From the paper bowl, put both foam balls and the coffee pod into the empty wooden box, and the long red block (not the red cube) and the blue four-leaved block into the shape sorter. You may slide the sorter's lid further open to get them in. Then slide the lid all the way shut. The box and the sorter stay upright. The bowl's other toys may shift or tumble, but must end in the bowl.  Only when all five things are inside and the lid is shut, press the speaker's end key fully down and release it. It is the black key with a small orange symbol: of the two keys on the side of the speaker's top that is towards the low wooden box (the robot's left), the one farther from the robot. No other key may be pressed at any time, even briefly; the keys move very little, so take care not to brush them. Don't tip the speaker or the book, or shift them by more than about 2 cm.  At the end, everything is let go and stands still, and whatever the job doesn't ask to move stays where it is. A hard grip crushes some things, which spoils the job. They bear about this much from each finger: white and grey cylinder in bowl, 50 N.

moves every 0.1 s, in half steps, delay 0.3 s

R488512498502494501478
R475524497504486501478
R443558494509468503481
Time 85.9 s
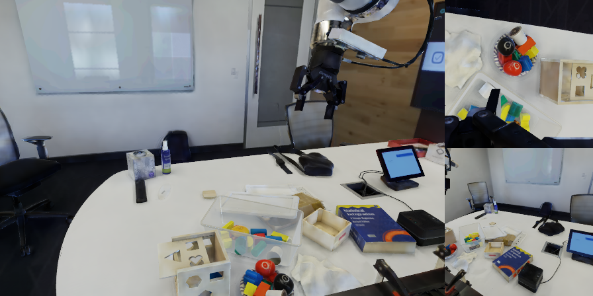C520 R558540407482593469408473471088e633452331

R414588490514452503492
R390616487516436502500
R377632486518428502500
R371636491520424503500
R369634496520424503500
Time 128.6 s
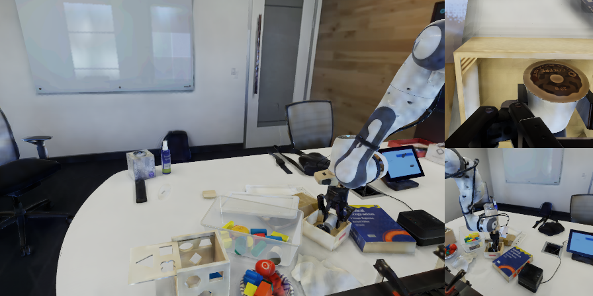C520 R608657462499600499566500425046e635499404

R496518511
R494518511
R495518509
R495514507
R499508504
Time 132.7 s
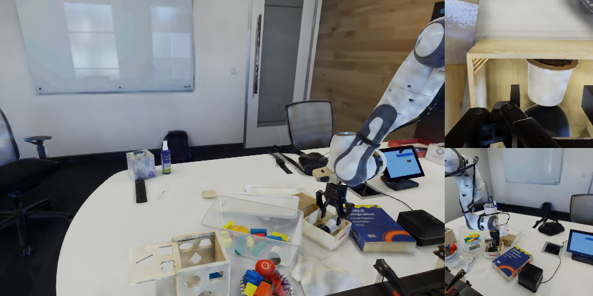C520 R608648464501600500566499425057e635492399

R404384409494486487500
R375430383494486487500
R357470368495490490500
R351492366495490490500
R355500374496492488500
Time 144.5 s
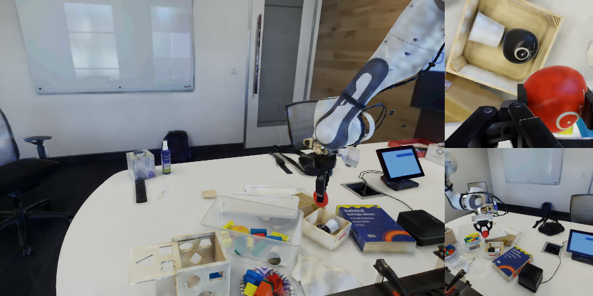C520 R595625456504600497445500417047e622475385

R510554548504528506490
R501536537502518505490
R496524528502510505490
R494516521500506504490
R495514519
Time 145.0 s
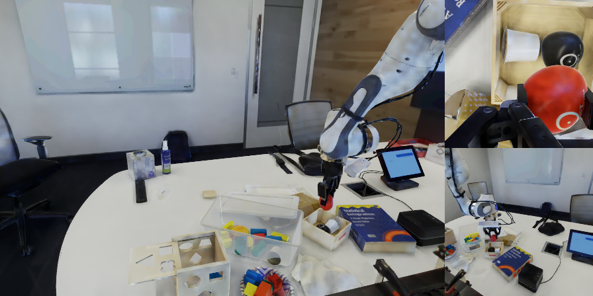C520 R601635464502600500427501432047e623482392

R496514518
R496514516
R497514514
R497512509
R498508506
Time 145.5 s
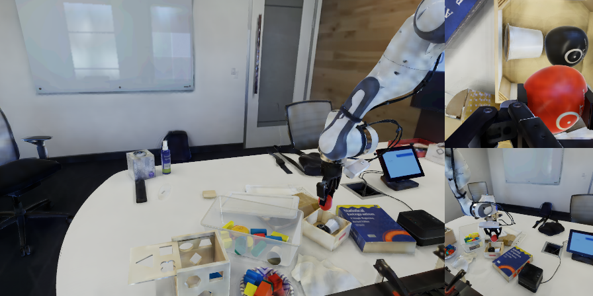C520 R601635466501600500425501434047e623484393

hold
hold
R498496499
R499494497
R499496497
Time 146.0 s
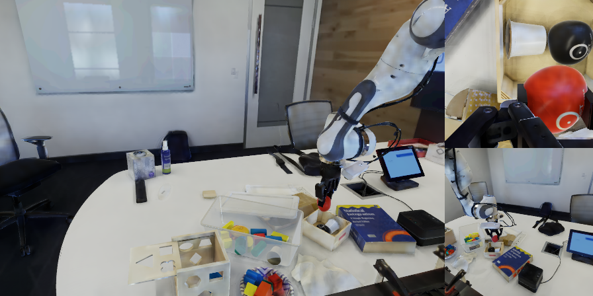C520 R601637467500600500425500434047e623485394

R499496497
R501496498
R501496496
R501496496
R501496496
R501496496
R501496496
R501496496
R501496496
R501498496
R501498496
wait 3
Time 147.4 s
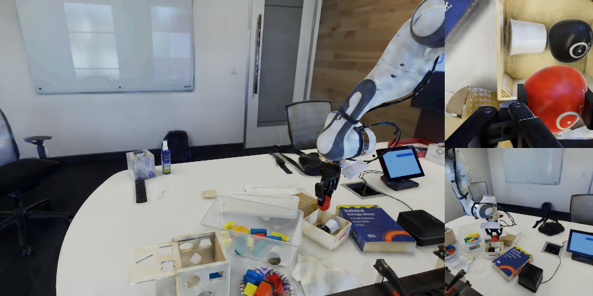C520 R601637467500600500425500434047e623485394

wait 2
R501516503
R500532506
R501550509
R500564513
R499574515
R499576519
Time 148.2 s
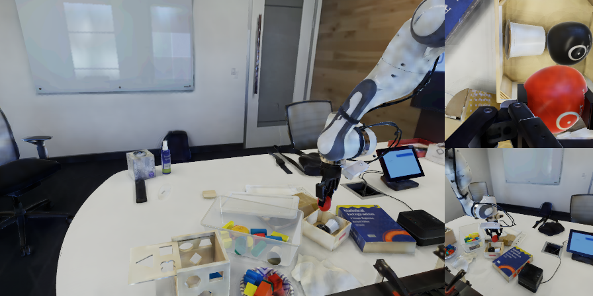C520 R601638466500600499425500434046e623486395

R499574521
R499570521
R500558517
R503550514
R503536516
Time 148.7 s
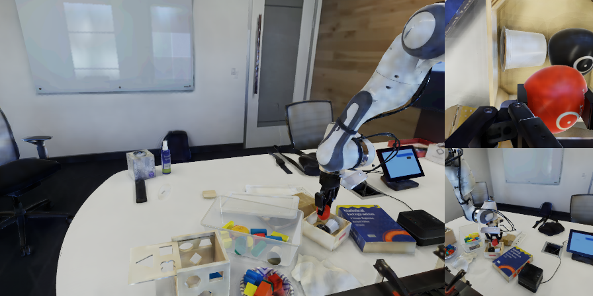C520 R601648465499600499425499434046e622492399

R503526516
R503520516
R503520516
R503520516
R503520516
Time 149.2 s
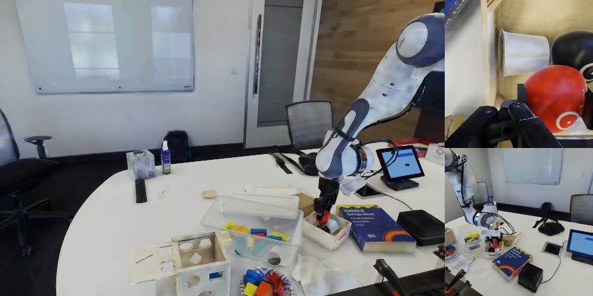C520 R601651465499600499425499434046e622496401

R501518513
R501514509
R500508504
hold
hold
R498494499
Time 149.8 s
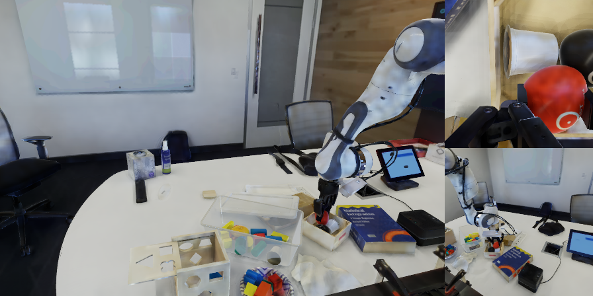C520 R601654467499600500425499434046e622498402

R498494499
R501494498
R503496499
R503496499
R503496499
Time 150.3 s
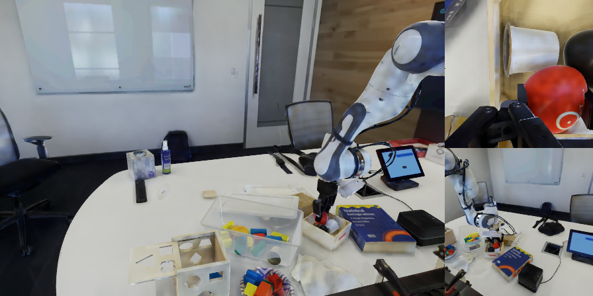C520 R601654467500600500425500434046e621498402

R501496498
R501496498
R501496498
R501496498
R501496496
R501498496
R500498494
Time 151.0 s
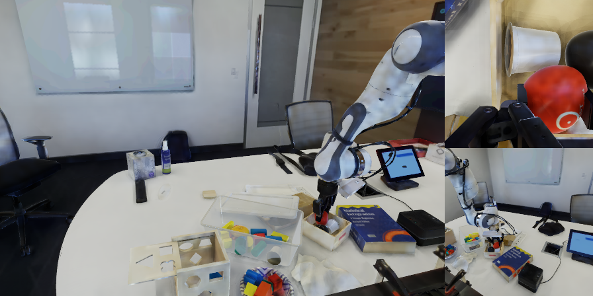C520 R601654468500600500425500434046e621498402

R500498494
R500498494
R501498496
hold
hold
hold
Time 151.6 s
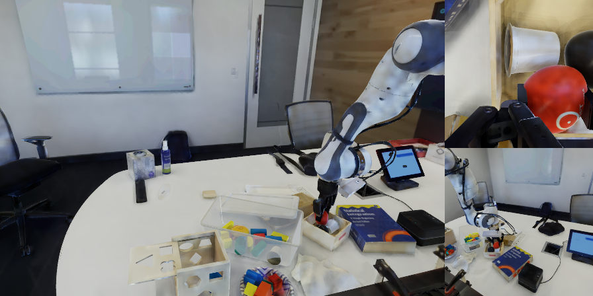C520 R601654467500600500425500434046e621498402

hold
R500500500500500500519
R500500500500500500519
R500500500500500500519
R500498500500500500512
R501484498
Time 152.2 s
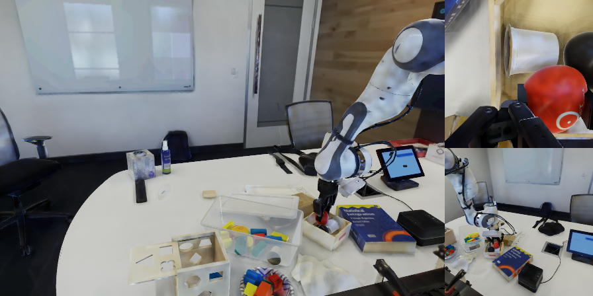C520 R601654467500600500425500434053e621497401

R501468496
R501446496
R501426492
R491392484501498503500
R482364474502496505500
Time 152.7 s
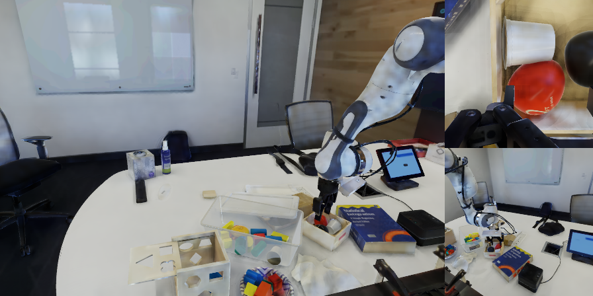C520 R601651468500600501425501434066e622494400

R447374436504492508500
R418394399503490510500
R394434367503490510500
R379466355505490510500
R372488355509492510500
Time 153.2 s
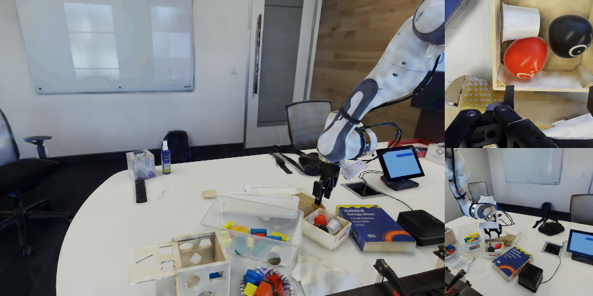C520 R595631464497600505427501432066e622482391

R371496358509492510500
R373498364509494510500
R374494368511494510500
R376492373511494510500
R377492376512494509500
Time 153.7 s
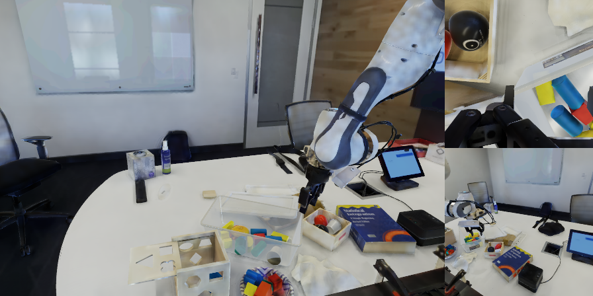C520 R571628437490599507432499427066e614473379

R378500380512494509500
R377506382512494509500
R388524394509496510500
R398542407510496508500
R420556434508498507500
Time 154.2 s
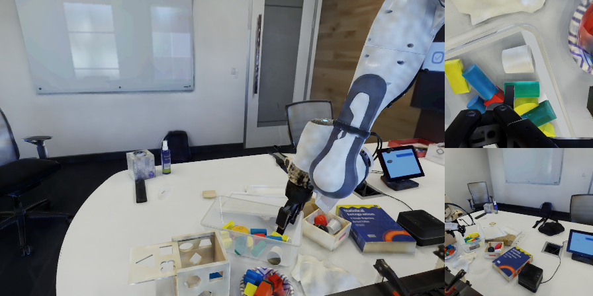C520 R546628411484598512437499422066e600472368

R436564455509500505500
R450558479508500503500
R460548498508502503500
R471534510506502502500
R479524518506504502500
